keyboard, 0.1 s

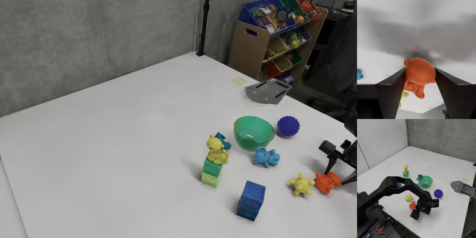R 533 646 466, -39 90 -20, 70 15 -70, 44. Camera 675, 1 65 76, 100 -2 0

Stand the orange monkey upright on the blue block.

> r5 x5
